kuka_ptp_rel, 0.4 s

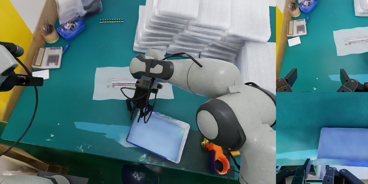R joints 15 47 19 -94 19 102 34, 377 39 50, -73 15 -67, -21 -98 0, 34. L joints 7 -63 4 -162 1 127 7, 348 398 394, 47 2 -88, 2 -100 -1, 88. Camera 78 -17 957, 44 6 -90, 14 -99 0

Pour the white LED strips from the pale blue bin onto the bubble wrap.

R: PTP_REL {A1 -1.28, A2 -5.89, A3 1.24, A4 -0.71, A5 0.96, A6 -5.09, A7 2.00}
R: GRIP(43.8)
L: GRIP(88.2)
